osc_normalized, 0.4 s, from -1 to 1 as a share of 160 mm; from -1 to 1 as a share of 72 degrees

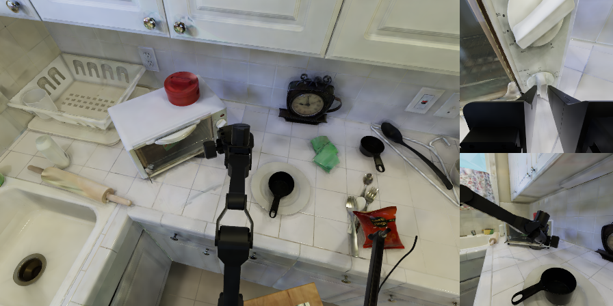R 582 -109 67, 85 15 -50, 12 -99 -9, 11. Camera -7 -6 820, 56 -12 -82, -23 -97 -1

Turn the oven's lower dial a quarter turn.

[-0.005, 0.010, 0.008, 0.494, 0.085, -0.272, 1.00]
